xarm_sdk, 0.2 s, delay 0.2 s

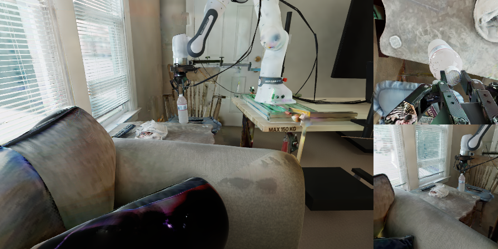R 509 -111 220, -2 1 -100, 100 9 -2, 28. Camera 491 1132 469, -2 -94 -34, -100 2 0
arm.set_servo_cartesian([508.5, -110.9, 220.2, -178.9, -0.6, 95.4])
arm.set_gripper_position(273)

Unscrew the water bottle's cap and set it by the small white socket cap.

arm.set_servo_cartesian([505.4, -108.7, 196.5, -180.1, -0.4, 95.4])
arm.set_gripper_position(0)
